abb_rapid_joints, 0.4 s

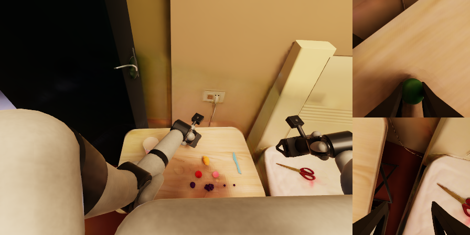R joints 22 42 23 -123 18 62 -29, 451 -386 114, 52 9 -85, 18 -98 1, 52. L joints -11 -5 -28 -66 -7 43 -12, 567 -32 20, 43 -32 -84, -61 -79 -1, 21. Torso joints 640. Base. Camera 62 61 702, 69 -2 -72, -2 -100 0
T_ROB_R: MoveAbsJ [22.4,42.2,23.3,-122.9,17.6,61.6,-28.6], vmax, fine, tool0;
T_ROB_R: g_MoveTo 51.6;
T_ROB_L: MoveAbsJ [-10.5,-4.7,-27.6,-65.8,-7.0,43.2,-12.4], vmax, fine, tool0;
T_ROB_L: g_MoveTo 20.9;
Set_torso [640.0];
Set_base [0.0,0.0,0.0];

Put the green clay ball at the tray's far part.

T_ROB_R: g_MoveTo 51.9;
T_ROB_L: MoveAbsJ [-10.9,-5.6,-27.1,-64.1,-7.6,42.3,-12.6], vmax, fine, tool0;
T_ROB_L: g_MoveTo 14.1;
Set_base [-0.2,0.0,0.0];
